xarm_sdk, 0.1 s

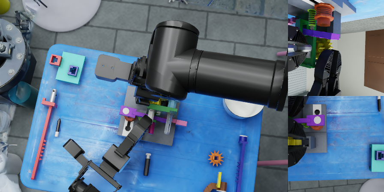R 387 8 115, 3 15 -99, 98 -18 0, 18. L 312 -4 99, 79 -61 0, -1 -1 100, 15. Camera 172 0 1089, 21 0 -98, 1 -100 0
right.set_servo_cartesian([386.8, 8.3, 115.5, -180.0, -8.8, 79.8])
right.set_gripper_position(162)
left.set_servo_cartesian([312.2, -4.0, 99.3, 89.8, -0.6, 52.2])
left.set_gripper_position(134)

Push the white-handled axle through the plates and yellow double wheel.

right.set_servo_cartesian([385.9, 3.0, 133.6, -180.0, -8.8, 79.8])
right.set_gripper_position(160)
left.set_servo_cartesian([312.5, -4.1, 99.3, 89.9, -0.6, 52.2])
left.set_gripper_position(0)
